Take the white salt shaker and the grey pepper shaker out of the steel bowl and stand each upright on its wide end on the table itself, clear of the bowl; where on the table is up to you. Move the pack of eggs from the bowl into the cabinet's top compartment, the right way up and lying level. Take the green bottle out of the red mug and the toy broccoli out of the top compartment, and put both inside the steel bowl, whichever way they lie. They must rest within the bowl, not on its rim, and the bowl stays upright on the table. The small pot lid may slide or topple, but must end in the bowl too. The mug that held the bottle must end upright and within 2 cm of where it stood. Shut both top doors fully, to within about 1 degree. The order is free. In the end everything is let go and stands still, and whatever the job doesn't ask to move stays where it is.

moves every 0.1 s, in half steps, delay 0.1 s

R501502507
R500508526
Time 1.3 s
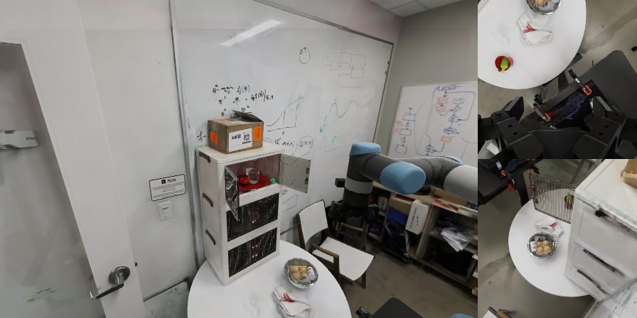C518 R593612388501600500598499482085

R499518554499500498500
R499534590498502497500
R500554627495502496500
R503576660494502495500
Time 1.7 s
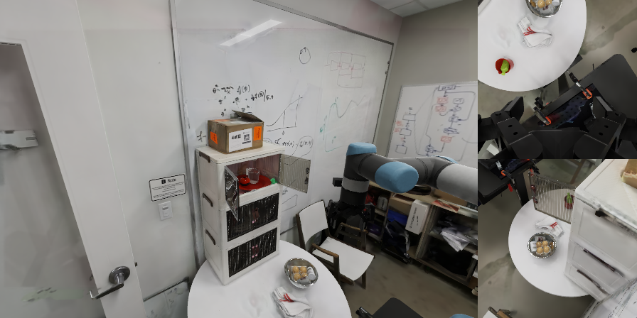C518 R593613394501600499598499482085

R505604689492504493500
R508634712492504493500
R506614668495504494500
R510640675495504494500
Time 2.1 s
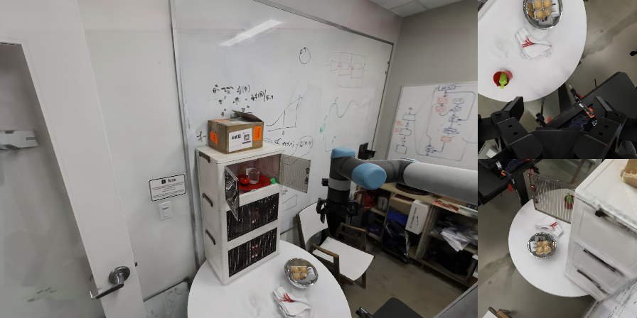C518 R593624415504600497598496481085

R513672680492504493500
R512644643494502495500
R516680655492502493500
R520714656492502493500
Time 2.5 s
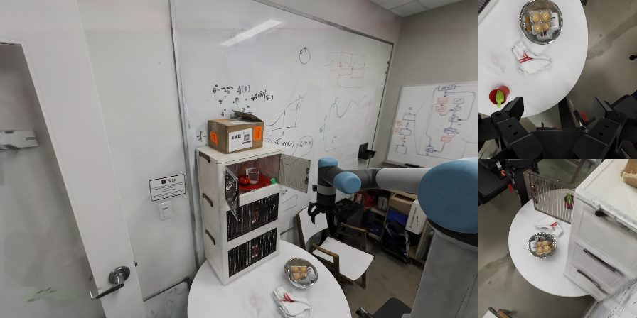C518 R594641435506600494598493480085

R517678623494502495500
R522714625494504495500
R525744617492504493500
R522700590494504495500
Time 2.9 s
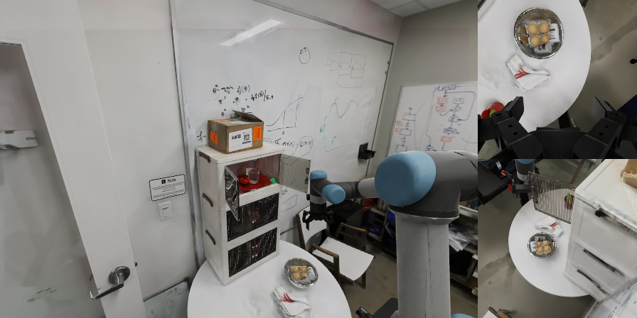C518 R596664452508599492597490479085

R525730584494502495500
R528748572492502493500
R522700551494502495500
R525718542494502495500
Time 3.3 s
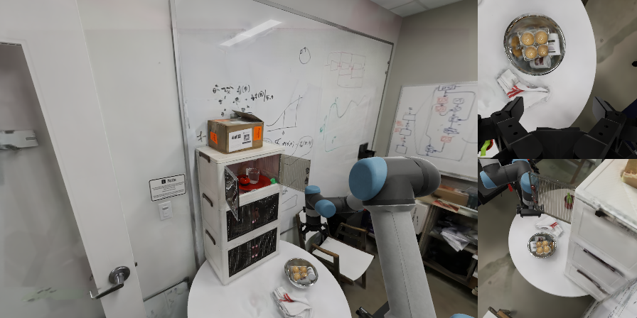C518 R599691463510599489597488478085

R527722528494502495500
R528728519494502495500
R527720509494502495500
R524690499495502496500
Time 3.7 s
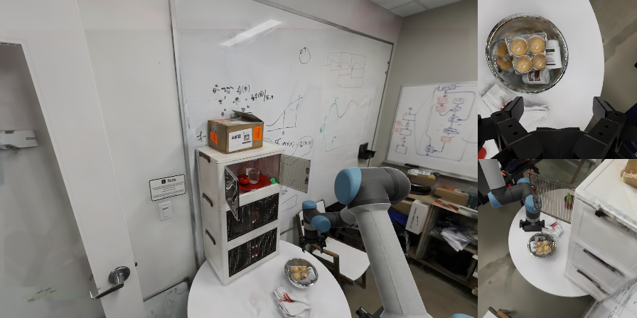C518 R602717468512598487596485478085

R518644494
R512596493
R508558494
R506532495
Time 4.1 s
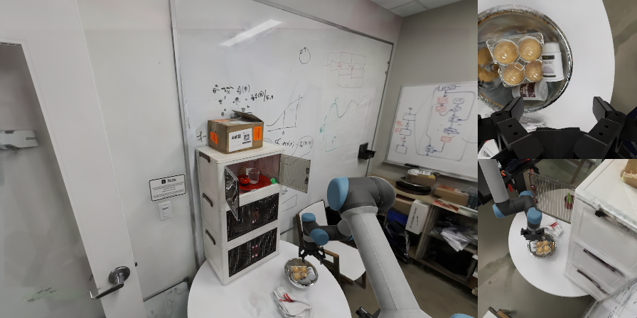C518 R604735468513598485596484477085

R505518496
R504510495
R502506496
R502502496
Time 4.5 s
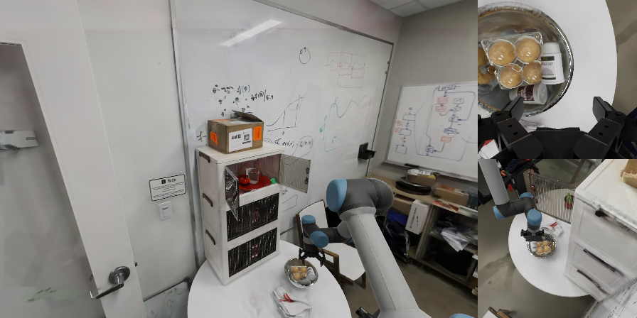C518 R604738468513598485596484477085

hold
hold
hold
R501508507491500502460
R501516514484500502460
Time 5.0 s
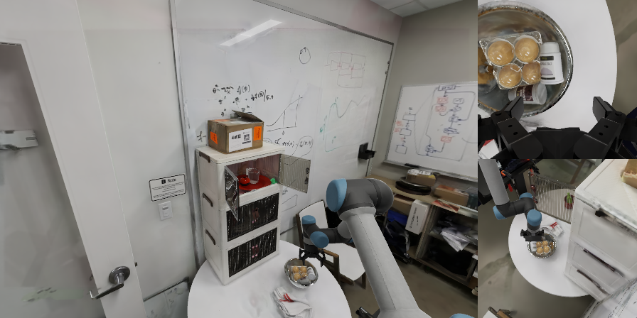C518 R605738468513598485596483477085

R500522523477500503460
R500524526475500504490
R499526528474500505468
R501528530472500507482
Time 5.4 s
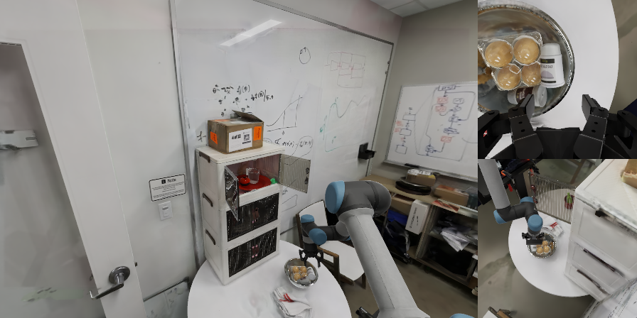C518 R605741470512596477596483479052

R502530532469500506500
R501526527474500505500
R499526528472500507500
R499526528474500505500
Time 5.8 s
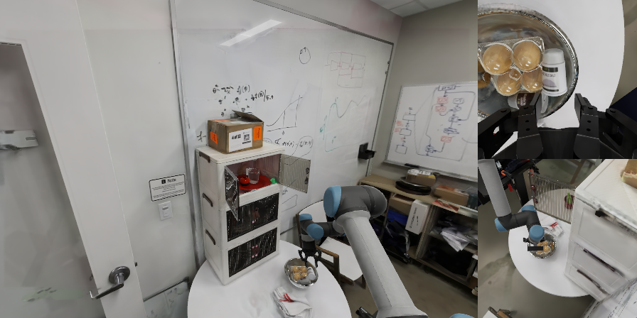C518 R605744473510593466597482481042

R499526528474500505500
R501524527474500505500
R500520523478500504500
R500520513485500504500
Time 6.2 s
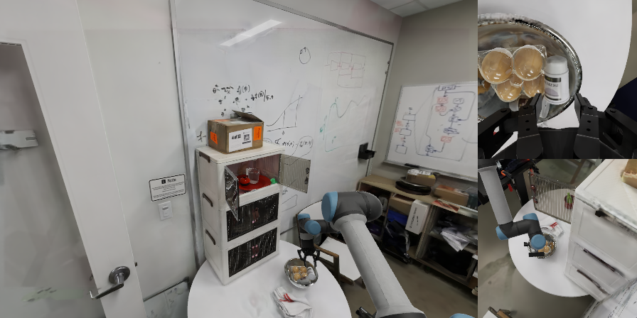C518 R605747476508589456597482483041

R501520504491500502500
R500520497
R499520493
R501518492
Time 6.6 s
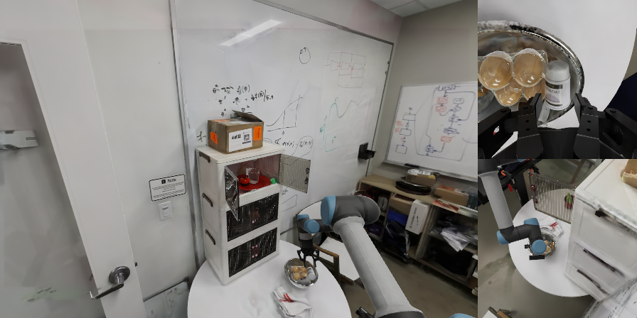C518 R605750477507587451597483484041

R501516494
R499514493
R501514492
R501514492
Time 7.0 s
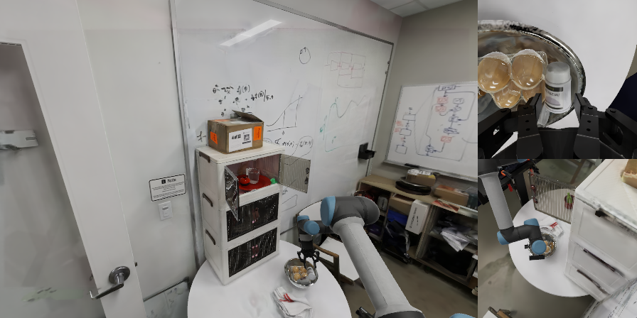C518 R605751476507587451597483484041

R501512492
R499512493
R499512493
R499512493
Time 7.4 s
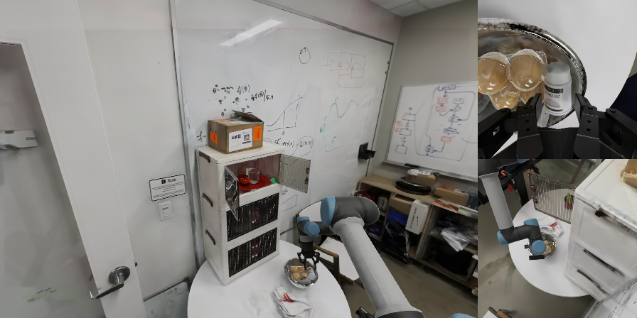C518 R605753476507587451597483484041

R501510494
R501508494
R501508494
R501508494
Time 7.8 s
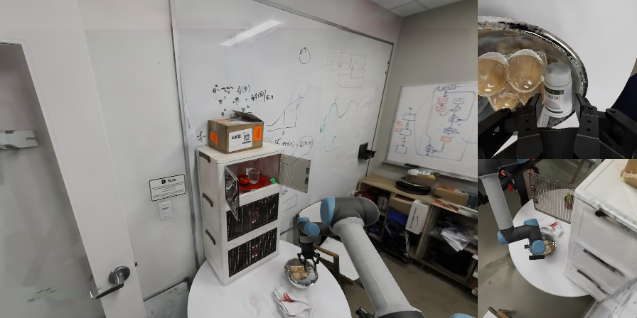C518 R606754475507587451597483484041

R501510494
R501510494
R501510494
R501510494
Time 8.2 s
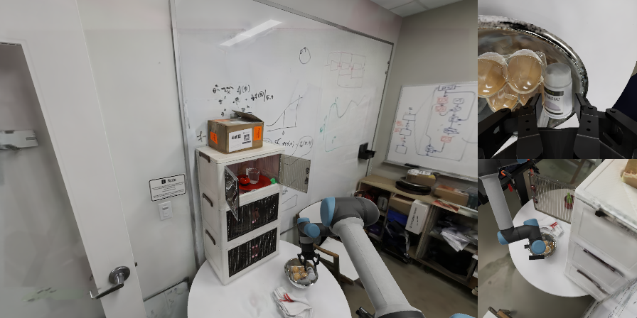C518 R606754475507587451597483484041

R499510493
R499508496
R499508496
R499508496
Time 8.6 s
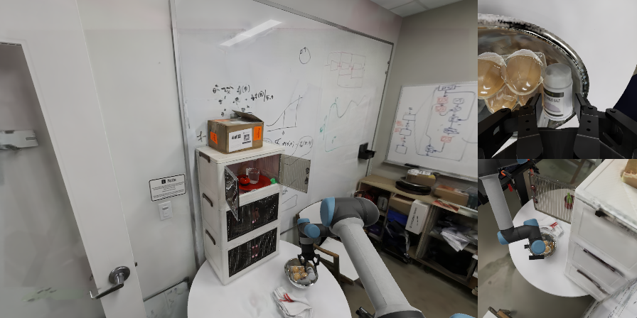C518 R606755474507587451597483484041

R499506496
R499504496
R499504496
R499502496
hold
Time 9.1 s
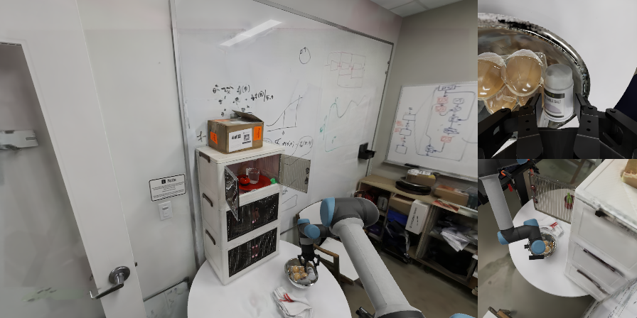C518 R606756474507587451597483484041

hold
hold
hold
R500500500500500500460
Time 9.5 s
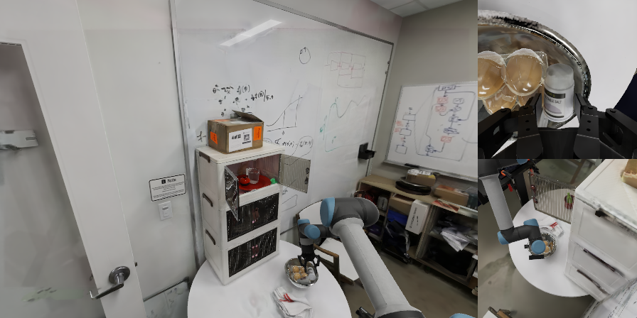C518 R606756473507587451597483484041

R498500501500500500460
R500500503500500500460
hold
R500500503500500500466
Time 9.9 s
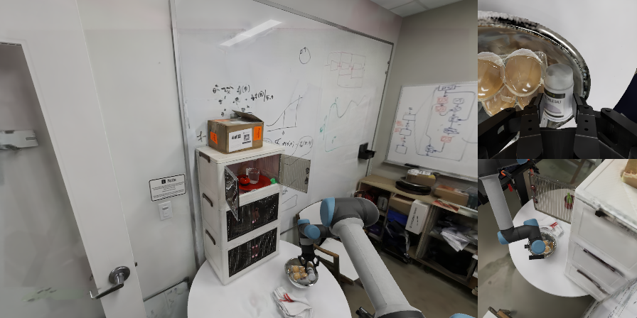C518 R606756473507587451597483484034

R500500503500500500466
R500500500500500500466
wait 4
R500490503
R499480506
R498448514
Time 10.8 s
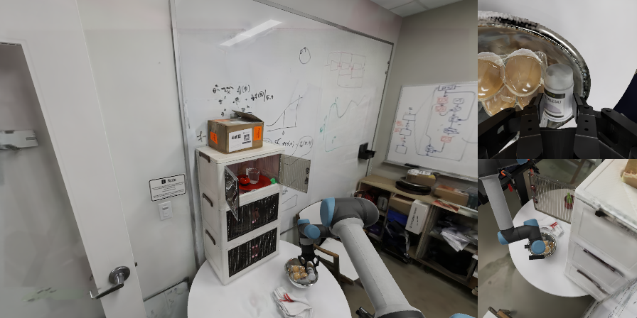C518 R606756473507587451597483484034

R497416522
R502402526513494507490
R510400525524486514490
R515418519533478520490
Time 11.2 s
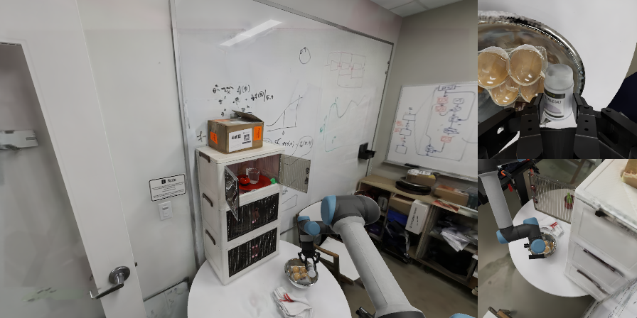C518 R606749475507587452597483484034

R521436511540474525490
R525452506542470525490
R527460502544470527490
R528466501547470527490
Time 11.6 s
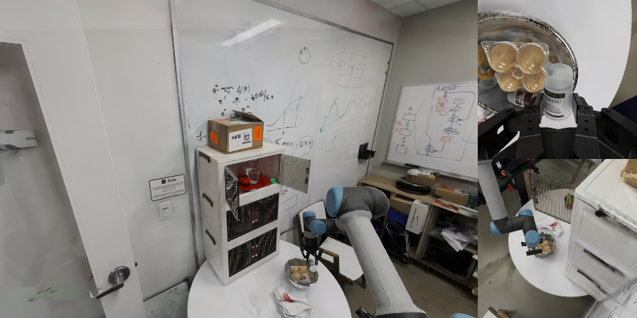C518 R608742476503594465600495493034

R528468501547470527490
R528468501547470527490
R528468501547468527490
R521472501536476520490
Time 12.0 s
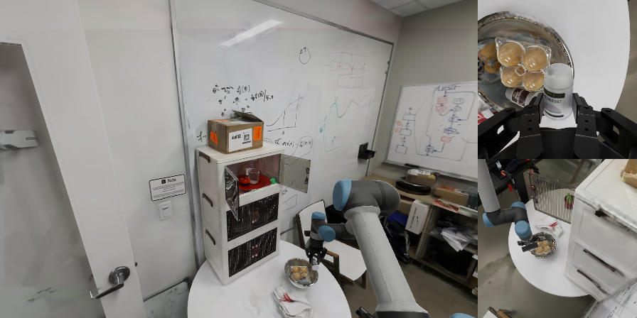C518 R611740476495598483600506505034

R517478502525484513490
R510482503516490508490
R507486502508496504490
R504488502
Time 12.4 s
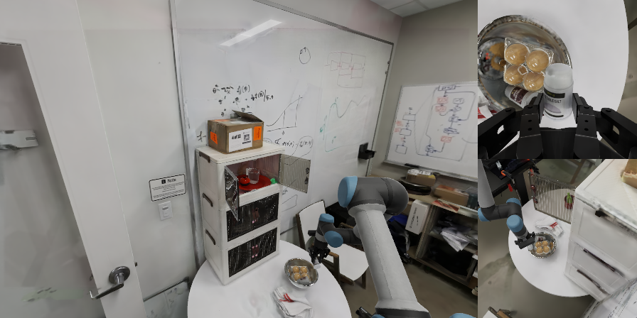C518 R613738476489599494598512514034

R502490503
R502492503
R501494504
R501496502
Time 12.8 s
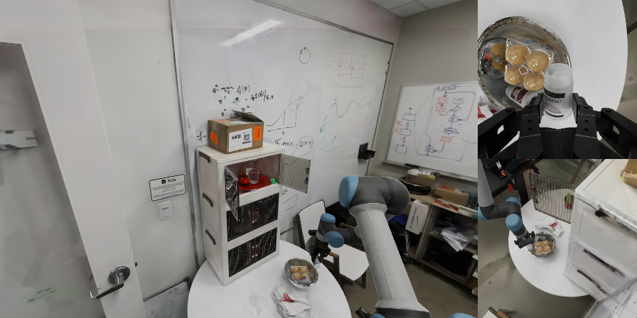C518 R613737476488599495598513515034

hold
hold
hold
hold
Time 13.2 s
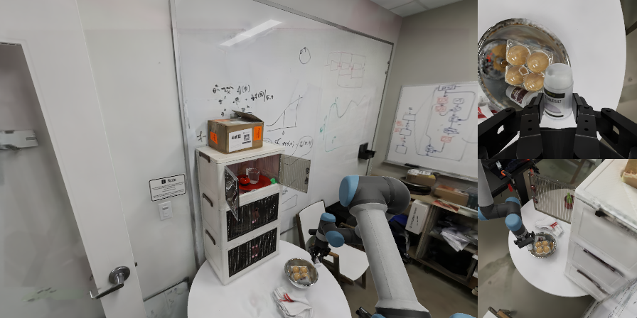C518 R613736476488599496598513515034

hold
R509508498509492505490
R519514495519486511490
R522514496521484514490
R528518493528480516490
R531522491530476519490
R528522491529478518490
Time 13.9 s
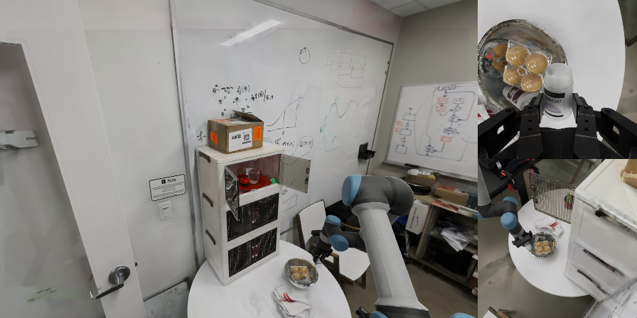C518 R616737476483598503596516522034

R530522489530476519490
R531524488532476521490
R529522488529480518490
R531522488530478519490
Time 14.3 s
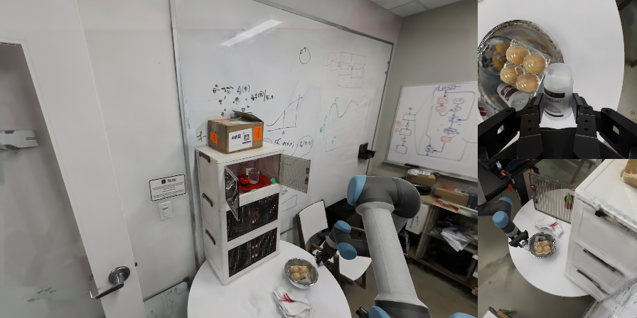C518 R620739475474596514592520534034

R533524487533476520490
R529522488529478518490
R529522488530478519490
R531524488532476521490
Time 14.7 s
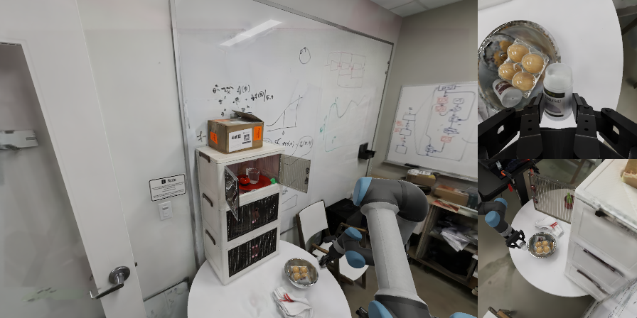C518 R623741474465591523587522545034

R527522489529480518490
R529522488530478519490
R530522487533476520490
R529520488529478518490
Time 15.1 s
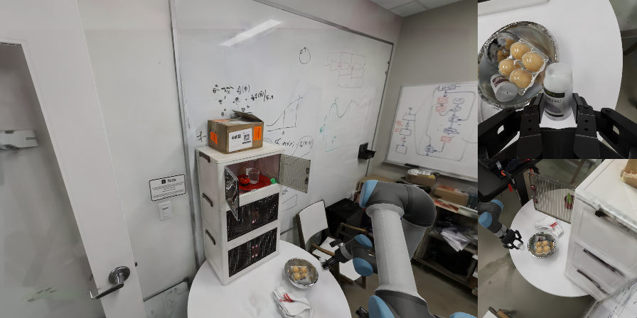C518 R627743473456584531580522555034

R529524488532476521490
R529526488534476521490
R523524490529480518490
R521530491532478521490
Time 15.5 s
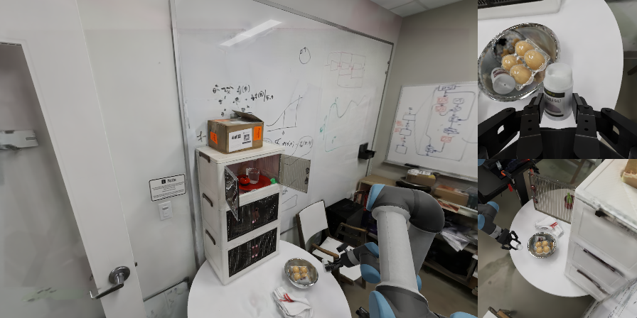C518 R631745472446576536573521566034

R521534491533476520490
R518532494529480518490
R515536493530478519490
R512540496530478519490
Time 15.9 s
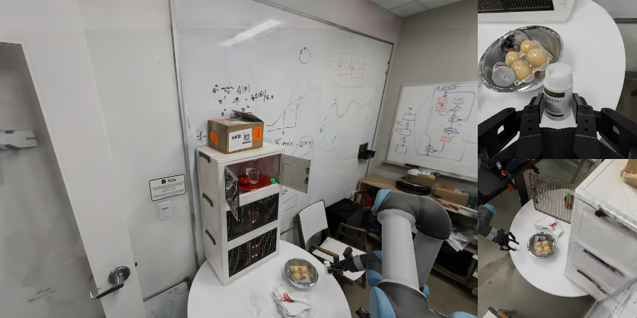C518 R633748471437566540565517574034

R509540495529480518490
R505544496529480518490
R503544498529480518490
R500546497526482518490
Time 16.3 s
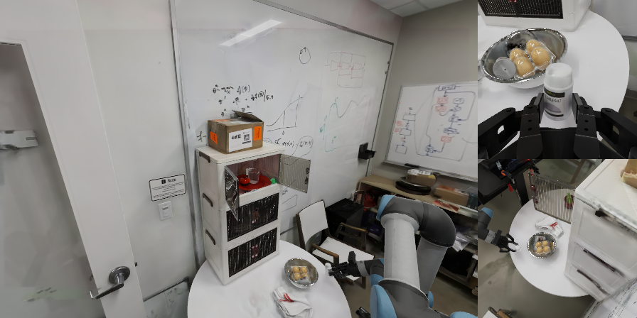C518 R635752471428556541557512582034

R500540497524484514490
R499538498521486514490
R499536498520486512490
R499536498518488514490
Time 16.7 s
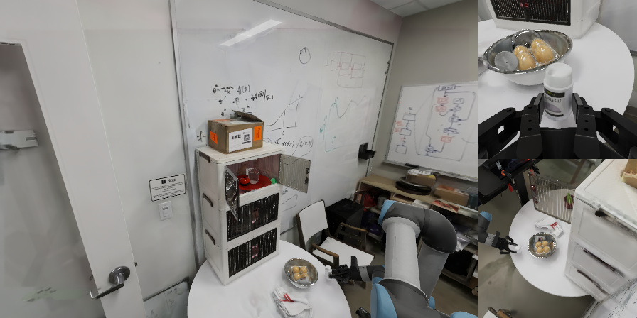C518 R635757471422547541550507586034

R498534497517488512490
R498532497516488511490
R498528497515490509490
R499526498511492507490
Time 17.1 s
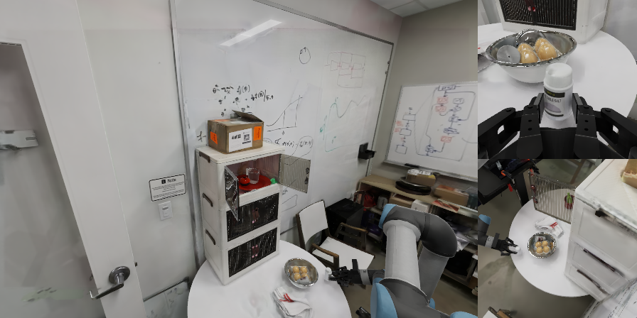C518 R635760471418540540545502589034

R499524498506496505490
R499522498
R499522498
R499520498
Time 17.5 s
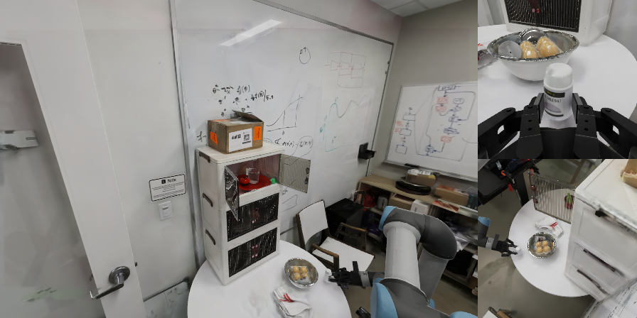C518 R635763471416537540543500590034

R498518497
R498518497
R498516497
R499516498
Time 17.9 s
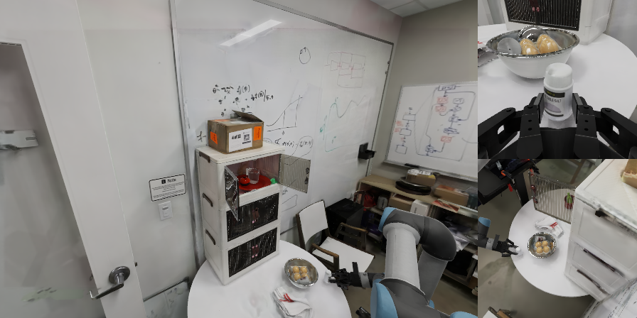C518 R635764471416537540543500590034

R499514498
R499514498
R499514498
R499514498
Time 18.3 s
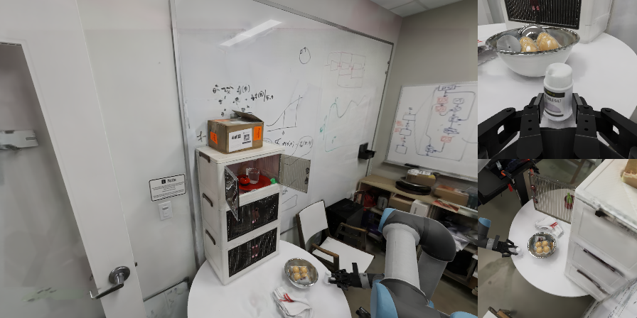C518 R635765471416537540543501590034

R499514498
R499514498
R499514498
R499512498
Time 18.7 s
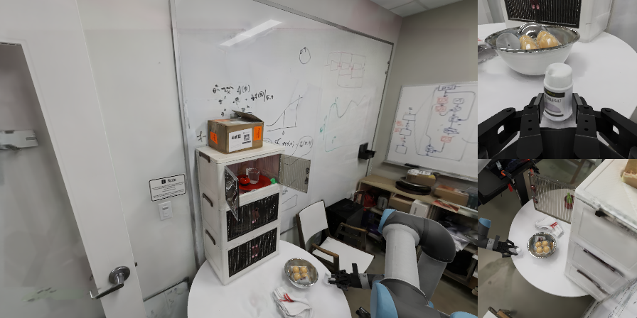C518 R635766471416537540543501590034

R499512498
R499512498
R499510498
R499508498
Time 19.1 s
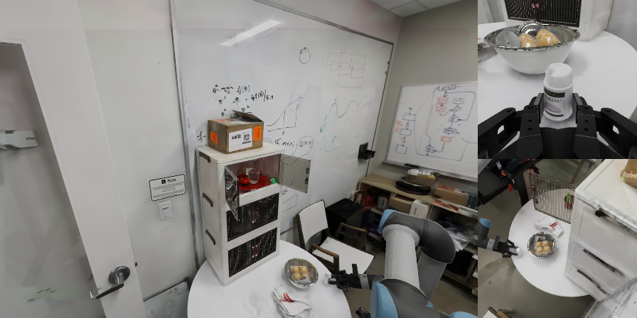C518 R635767471416537540543501590034

R499506498
R499506498
R499506498
R499504498
hold
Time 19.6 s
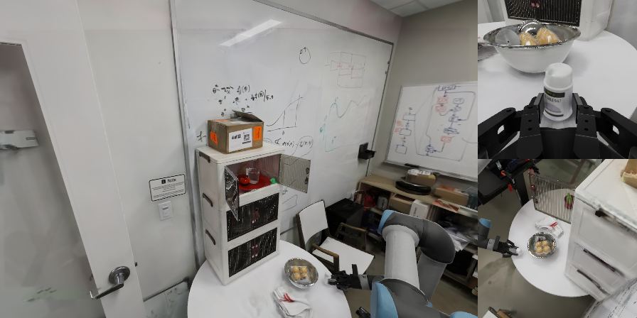C518 R634768471416537540543500590034

hold
hold
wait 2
R501498502500500500518
R501498502500500500518
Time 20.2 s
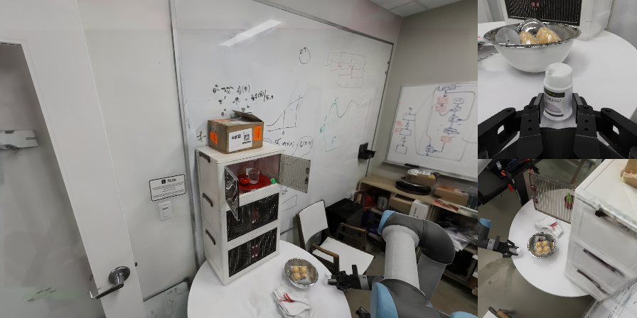C518 R634768471416536540543500590034

R500498500500500500518
R500498500500500500518
R500498500500500500516
hold
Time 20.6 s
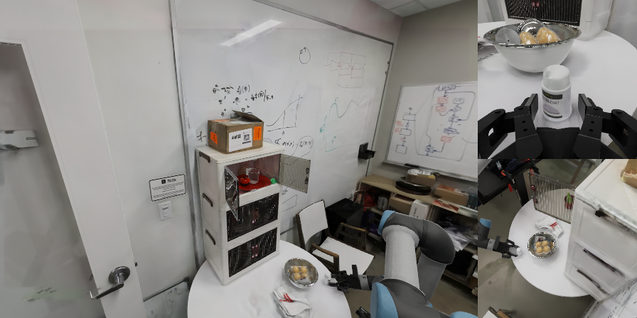C518 R634768471416536540543500590051

hold
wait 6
R521482491
R541462481
R545422480
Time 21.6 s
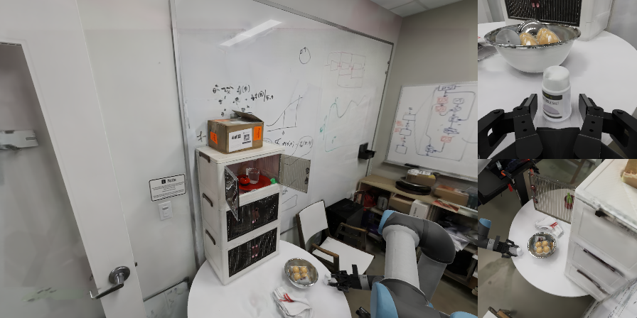C518 R635767470416536540543500590052

R542386480
R516368485496496488500
R494360489492494473500
R471380492486492460500
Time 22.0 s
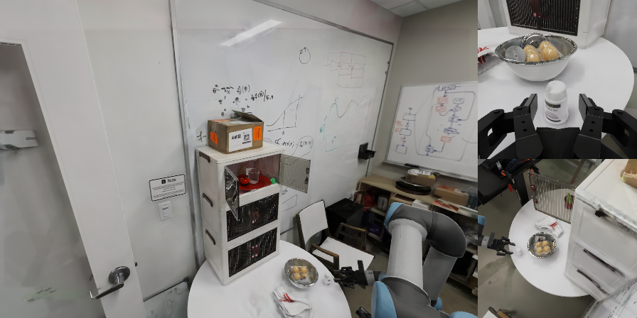C518 R640756468416538539543500591052

R458402495485490451500
R449424497483490445500
R445442497482490441500
R443452499480490439500
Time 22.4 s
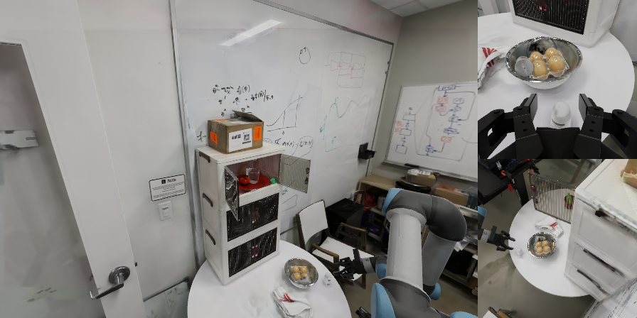C518 R636743467423555533538498592052

R443456499480490439500
R443458499480490439500
R445460497480488439500
R445460497480488439500
